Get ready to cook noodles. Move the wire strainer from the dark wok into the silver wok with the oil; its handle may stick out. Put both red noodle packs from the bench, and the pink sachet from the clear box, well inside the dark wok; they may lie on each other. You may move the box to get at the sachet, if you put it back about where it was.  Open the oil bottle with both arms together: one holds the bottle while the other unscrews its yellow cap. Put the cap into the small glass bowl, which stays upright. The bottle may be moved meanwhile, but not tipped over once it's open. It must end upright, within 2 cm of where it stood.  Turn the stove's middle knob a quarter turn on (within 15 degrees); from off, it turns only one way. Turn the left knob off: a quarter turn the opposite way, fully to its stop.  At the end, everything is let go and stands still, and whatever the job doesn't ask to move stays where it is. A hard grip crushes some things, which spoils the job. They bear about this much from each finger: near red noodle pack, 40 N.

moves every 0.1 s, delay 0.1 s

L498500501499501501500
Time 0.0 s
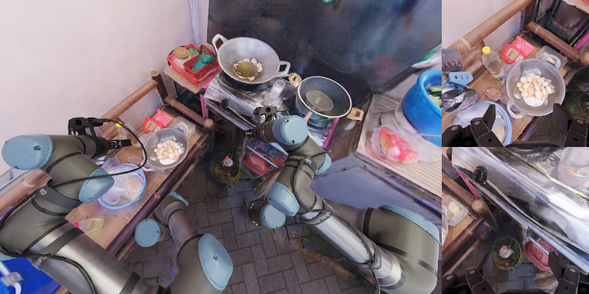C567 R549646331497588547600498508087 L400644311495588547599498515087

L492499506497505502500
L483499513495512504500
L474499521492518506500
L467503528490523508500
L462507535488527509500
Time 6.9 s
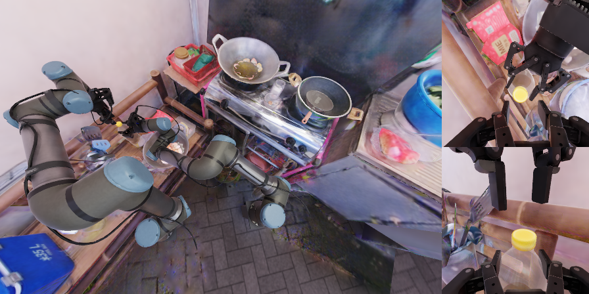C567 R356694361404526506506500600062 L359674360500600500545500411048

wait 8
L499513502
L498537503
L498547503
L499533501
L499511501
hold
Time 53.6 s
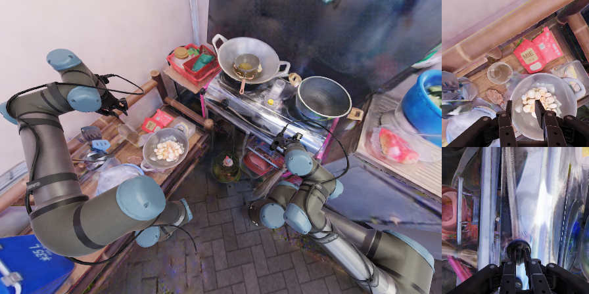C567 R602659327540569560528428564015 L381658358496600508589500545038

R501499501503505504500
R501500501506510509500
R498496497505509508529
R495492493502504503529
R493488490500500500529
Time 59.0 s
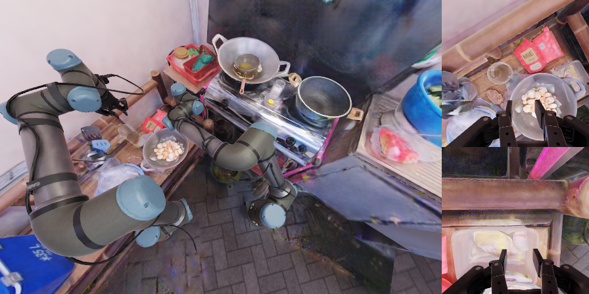C567 R455721386505600494583492445044 L381658358496600508589500545038

R495533498486501489500
R498531495487501490500
R500526495489501492500
R501516496492501495500
R501508498496500497500
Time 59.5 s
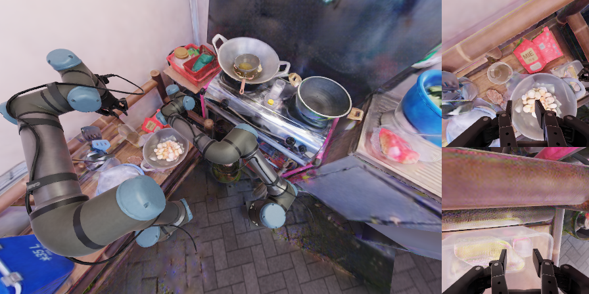C567 R453733385519595474580470448044 L381658358496600508589500545038

R501502499
hold
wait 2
R501505499
R503510498
R504513497
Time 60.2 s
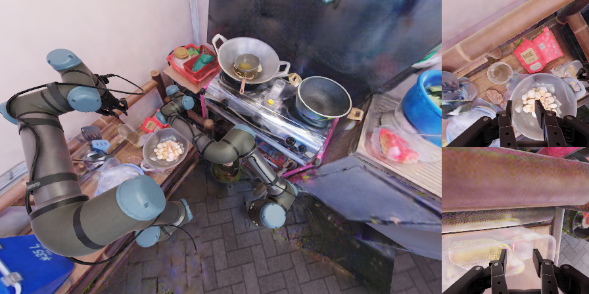C567 R454735385521594472579467448044 L381658358496600508589500545038

R505510497
R504507498
R503508498
R502510499
R502511499
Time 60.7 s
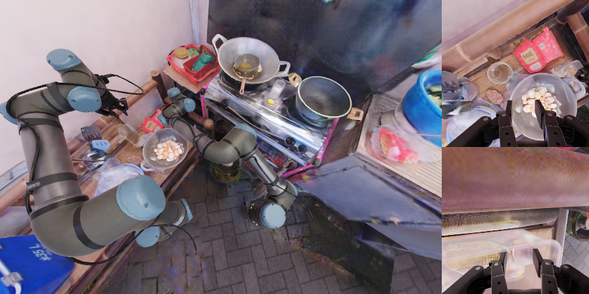C567 R455738384520594473579468448044 L381658358496600508589500545038

R501513499
R500515500
R500500500500500500500
R500500500
R503497497
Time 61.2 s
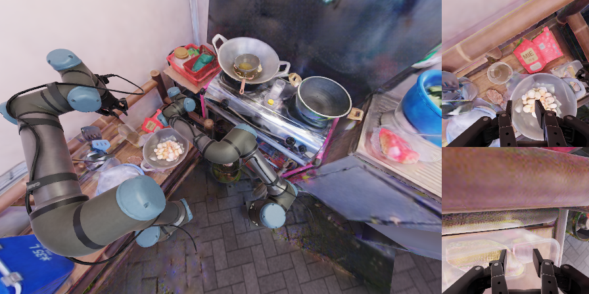C567 R455737384520594473579469448044 L381658358496600508589500545038

R503495498
R502494498
R500498500
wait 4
R502499503500499496500
R505499509502498491500
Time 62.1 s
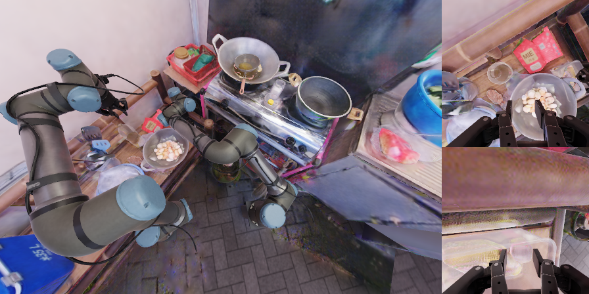C567 R455737384520594473579468448044 L381658358496600508589500545038

R506501511502497488500
R505503506502498492500
R502503501
R501503499
hold
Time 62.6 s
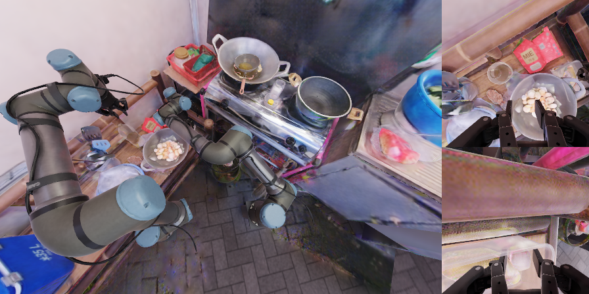C567 R457737386531592476577461449044 L381658358496600508589500545038

hold
R502502500
R503504500
R504503499
R502503500
R501503500
R501505501
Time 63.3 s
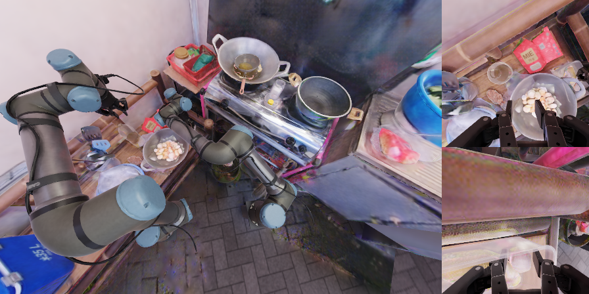C567 R458738386531592476577461449044 L381658358496600508589500545038

R501506500
R501506500
R501504500
R501503500
R500503499499501500500
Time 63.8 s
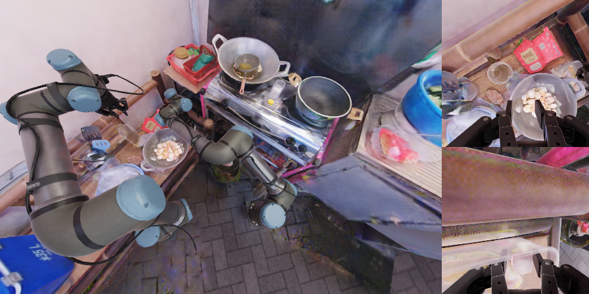C567 R458739386531592476577461449044 L381658358496600508589500545038

R499503499
R498502498498501501500
R497501499
R497501499
R498501499
R498501498499500500500
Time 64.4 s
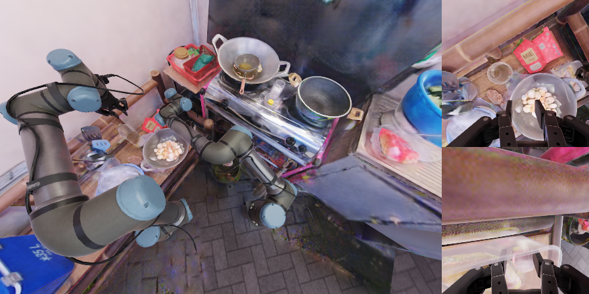C567 R457739386530592474577461449044 L381658358496600508589500545038

R497501498
R497501499499501501500
R497501499
R497501499499501501500
R498500499
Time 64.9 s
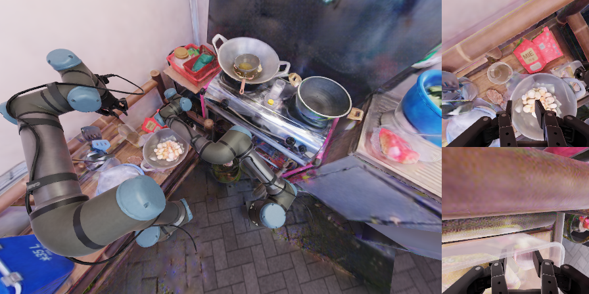C567 R455739385529592473577461449044 L381658358496600508589500545038

R498501499
R498501499499500501500
R498501499
hold
hold
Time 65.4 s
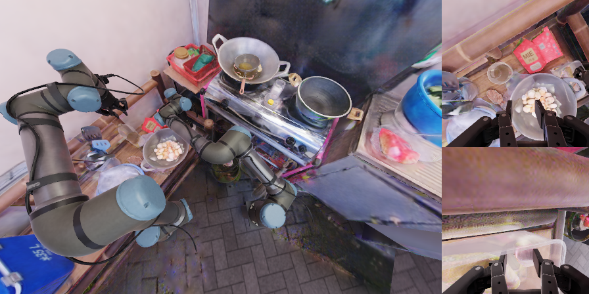C567 R454739385527592472577461449044 L381658358496600508589500545038

hold
R503501499502500503500
R504501497504500506500
R504501497504500506500
R500501499502500503500
R499504501
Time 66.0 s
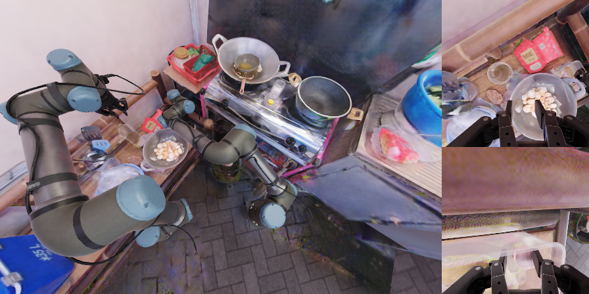C567 R456740384523594475579467448044 L381658358496600508589500545038

R499505500
R499504500
R498502501
R498501501
R498501501
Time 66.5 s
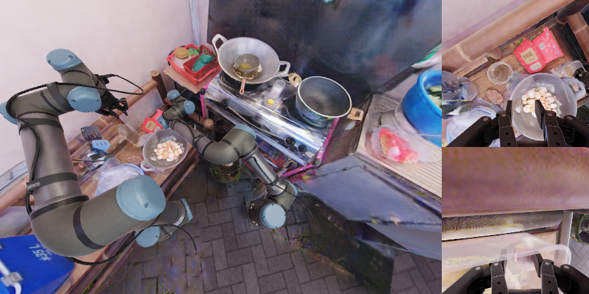C567 R455742384522594475579468448044 L381658358496600508589500545038

R498500501500500500493
R497500501500500500493
R497500501500500500493
R500498499
R502495498
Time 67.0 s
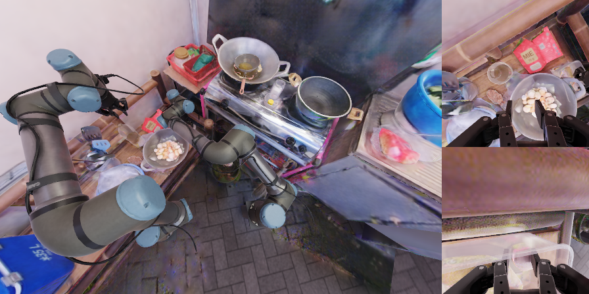C567 R454741385522594475579468448037 L381658358496600508589500545038

R503496497499500500507
R502497498500500500507
R502499498500500500507
R502499498
R500498498
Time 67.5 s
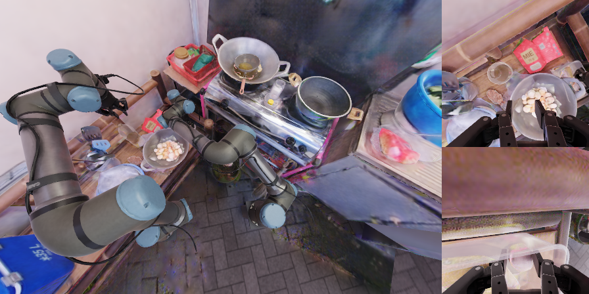C567 R455741384523594475579467448044 L381658358496600508589500545038

R500498499
R499498499
R500498500
R500498500
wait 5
R500501499
R500502499
R500503499
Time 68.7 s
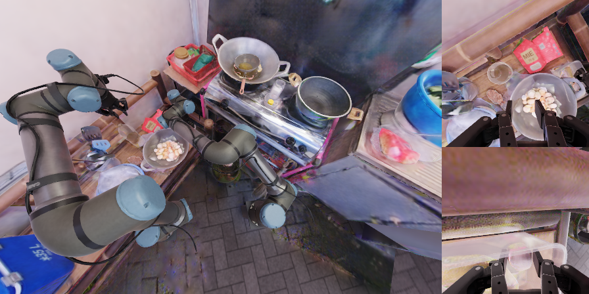C567 R456741384522594475579467448044 L381658358496600508589500545038

R499502499
R500502499499500500500
R500502499
R500503500
R500505500
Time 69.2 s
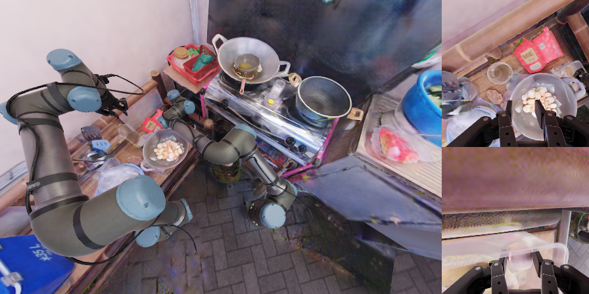C567 R455741384522594474579467448044 L381658358496600508589500545038

R500505500499501500500
R500505500
R501505500
R501504500
R501504499
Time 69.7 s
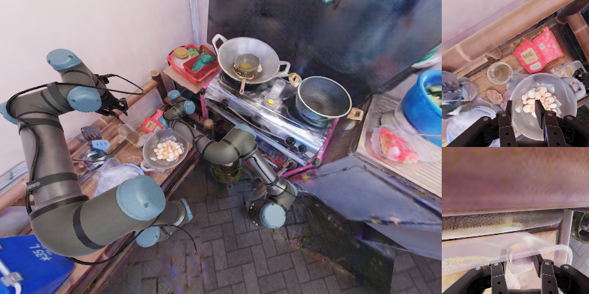C567 R455742384522594474579467448044 L381658358496600508589500545038

R501503500
R501502500500500500460
R500501500500500501460
R500501500500500501460
R500500500500500500464
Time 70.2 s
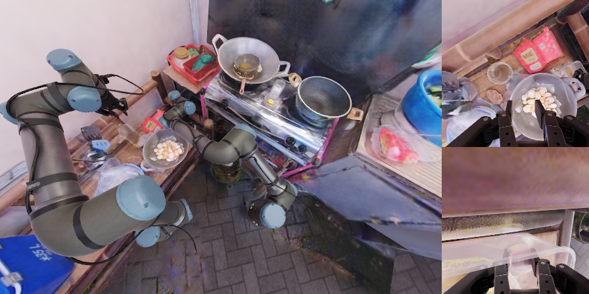C567 R455743383521594474579467448036 L381658358496600508589500545038

R500500500500500500464
R500500500500500500464
hold
hold
hold
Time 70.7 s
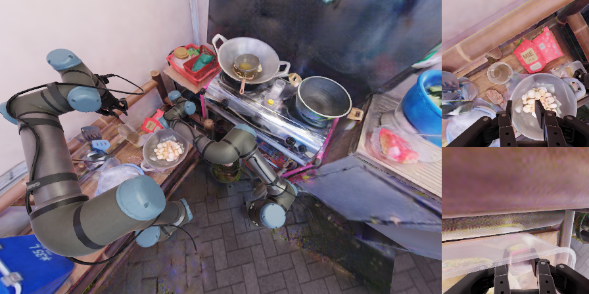C567 R456743383521594473579468448036 L381658358496600508589500545038

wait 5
R499488501502500501490
R498458503507499504490
R498422505513499509490
R500399503517498512490
R503402499516499512490
R504429497512499508490
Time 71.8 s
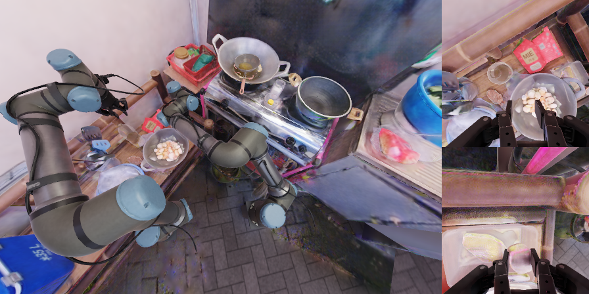C567 R455716384511599488582484446036 L381658358496600508589500545038

R503465498506500504490
R501491500
hold
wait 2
R507483506501499501490
R530438518504496504490
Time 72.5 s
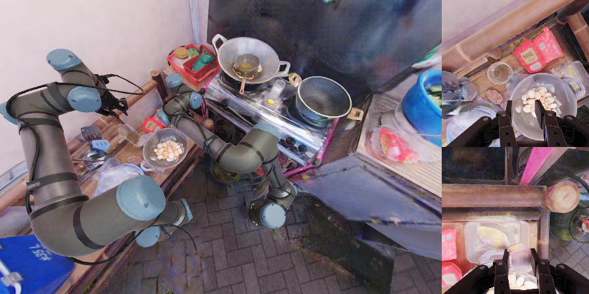C567 R457703384506600496583493445036 L381658358496600508589500545038

R566375529508492508490
R556397522507494506490
R579372516510493507490
R605350502513491506490
R596364500512492506490
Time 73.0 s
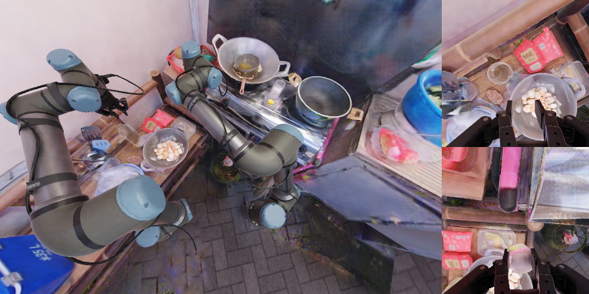C567 R482658392497600507588506453036 L381658358496600508589500545038

R601372481513492504490
R605380464513492503490
R595392467512493502490
R572423464510495501490
R546455474506497500490
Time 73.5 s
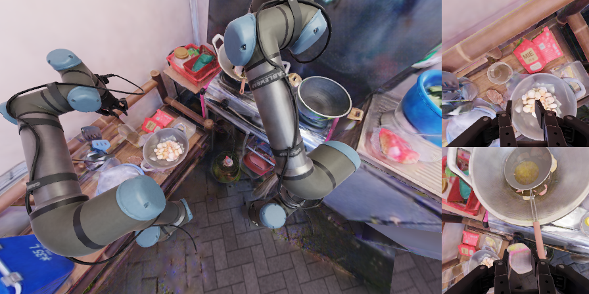C567 R527602382489596526592520467036 L381658358496600508589500545038

R539460478505497500490
R510490494
hold
hold
hold
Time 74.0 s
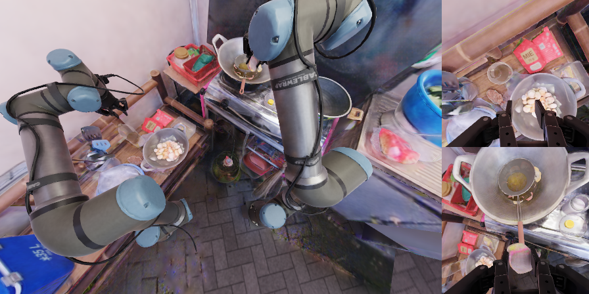C567 R538591376488595530593521471036 L381658358496600508589500545038

R508502502
R530508505499500497490
R563515507496499494490
R594522504493498492490
R616528498491497492490
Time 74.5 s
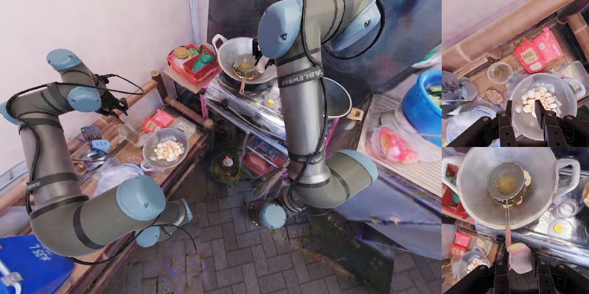C567 R551595378492596527594516471035 L381658358496600508589500545038

R628532487489497492490
R633531474488497493490
R628530462487497496490
R615528455488497499490
R596523453489497501490
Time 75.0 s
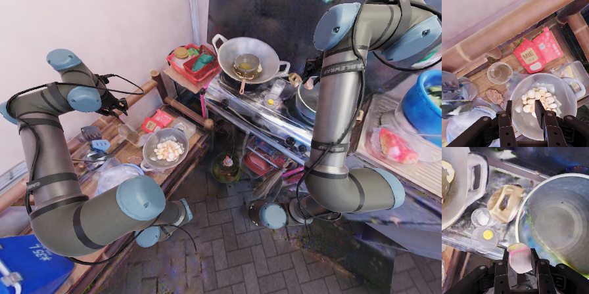C567 R608608369501600510597501474035 L381658358496600508589500545038

R572517459492498501490
R545511472494499501490
R519506487
R505501496
hold
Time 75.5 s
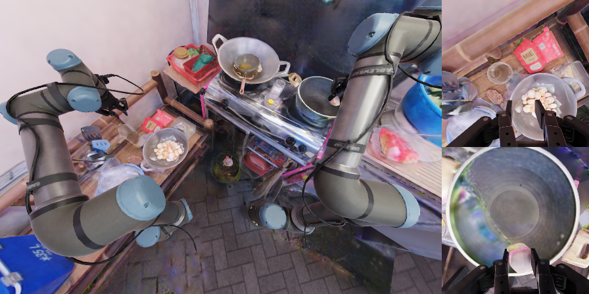C567 R633614356500600500597500477035 L381658358496600508589500545038

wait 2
R500506501
R501520503
R501538503
R500550501
R500551498
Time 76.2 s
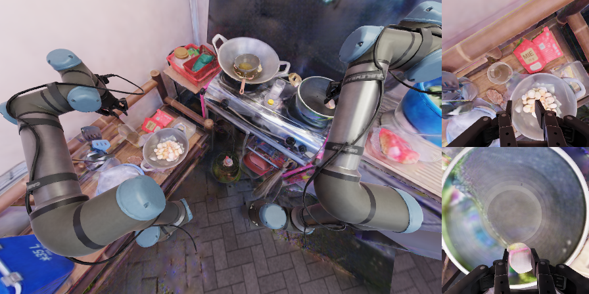C567 R633623357500600499597500477035 L381658358496600508589500545038

R499538497
R500518498
R500504499
hold
hold
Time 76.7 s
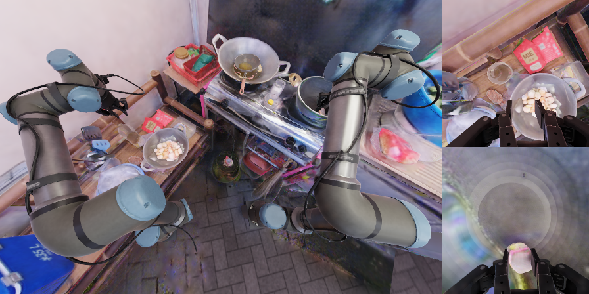C567 R633635356500600499597500477035 L381658358496600508589500545038

hold
R500500499500500500514
R500500499500500500513
R500500500500500500513
R500500500500500500510
hold
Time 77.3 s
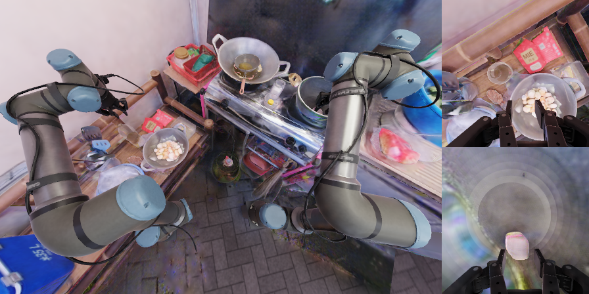C567 R633635356500600500597500477048 L381658358496600508589500545038

hold
hold
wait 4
R500494500
R500488500
R500483500
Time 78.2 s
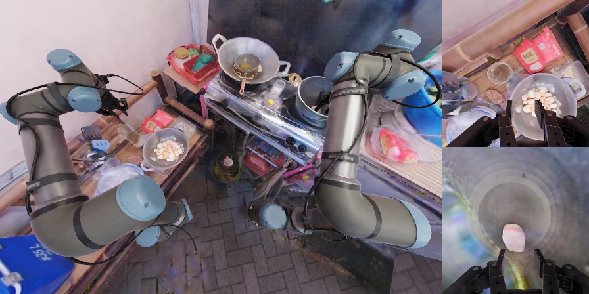C567 R633633356500600500597500477048 L381658358496600508589500545038

R500483500
R500488500
R500495501
hold
hold
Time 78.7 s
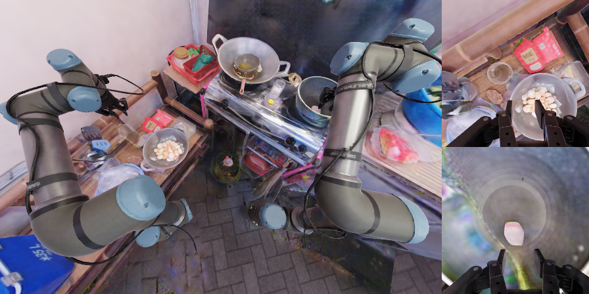C567 R633628356500600500597500477048 L381658358496600508589500545038

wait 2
R503490496502501500500
R508473488506504501500
R509465484507506501500
R506476489505504501500
R501492496
hold
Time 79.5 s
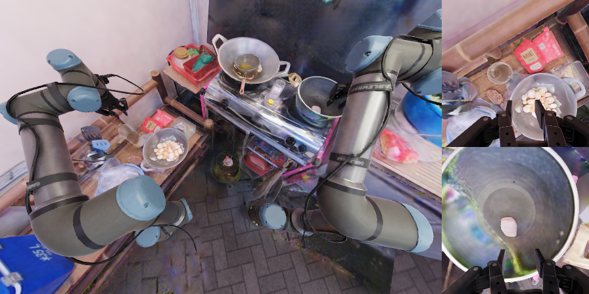C567 R635619352499600506596503472048 L381658358496600508589500545038

hold
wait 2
R511489494502504498500
R539462480507514495500
R571428456514526491500
R587407434518534488500
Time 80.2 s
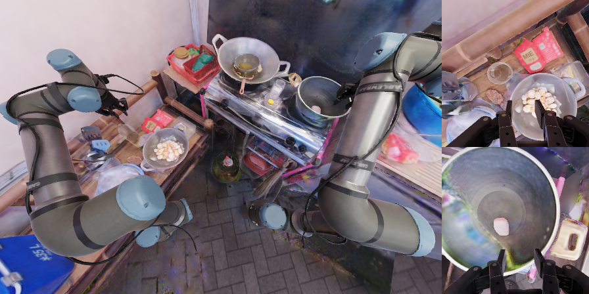C567 R643612348503599511593501463048 L381658358496600508589500545038

R578410425517533488500
R552435440512525491500
R524469469505512496500
R506492491501503499500
hold
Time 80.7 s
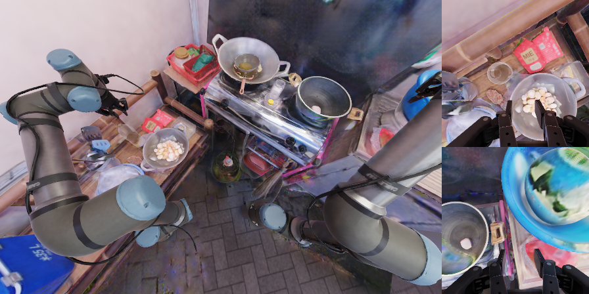C567 R668583325523594525573500431048 L381658358496600508589500545038

hold
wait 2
L500504502499499501500
L498513507496497503500
L497528516493494506500
L496541526490491509500
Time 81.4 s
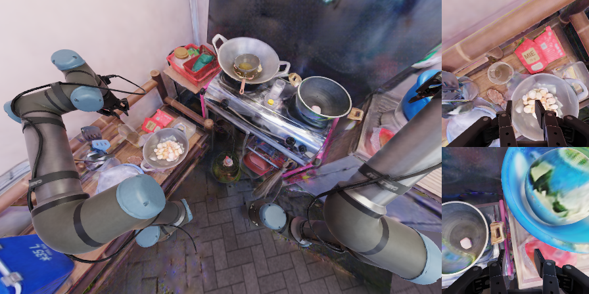C567 R669583324523594525573500432048 L381661359494600505588503547038

L497553533489488514500
L500562539488486518500
L505569543489486522500
L510571546491487524500
L516572546494489526500
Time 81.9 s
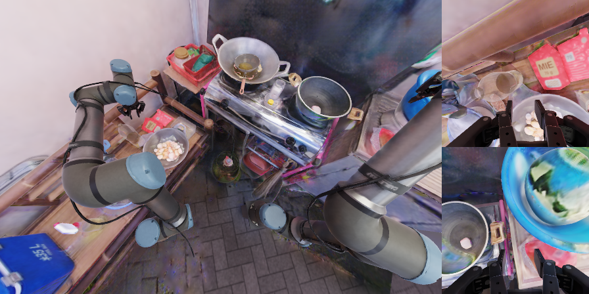C567 R669583324523594525573500432048 L381686375470594484573533559038

L521570544498491527500
L526566541501493527500
L528559536503496525500
L527550530504497521500
L523538522504499516500
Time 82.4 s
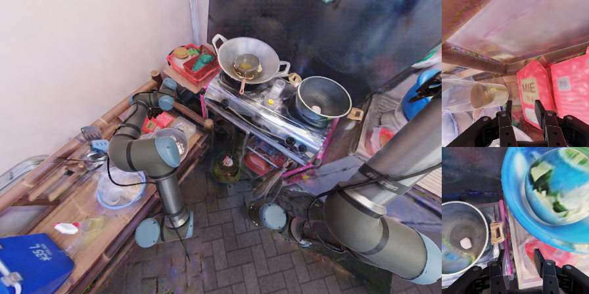C567 R669583324523594525573500432048 L391716393438575478547559566038

L515523513503499510500
L507510506501500505500
L501503502
hold
hold
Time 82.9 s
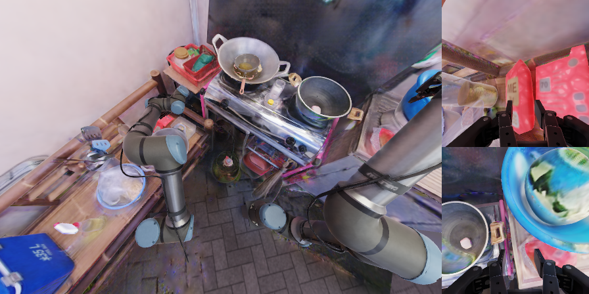C567 R669583324523594525573500432048 L396724397429567479539562568038

hold
L496504499500500500504
L491508497
L491508497
L491508496500500500505
L490508497500500500505
L491508496500500500505
